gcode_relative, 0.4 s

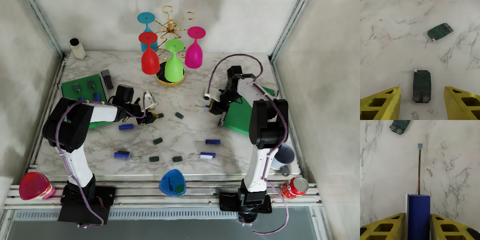R 395 -174 67, 6 49 -87, 99 -13 0, 22. L 369 82 44, 32 -73 -60, -91 -41 1, 41. Camera -175 -30 946, 49 0 -87, 4 -100 3

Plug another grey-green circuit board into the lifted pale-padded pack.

T1 G91 G1 X0.0 Y0.0 Z0.0 A0.0 B0.0 C0.0 S0.0
T2 G91 G1 X2.1 Y-2.8 Z-26.9 A0.1 B0.1 C-1.2 S41.6
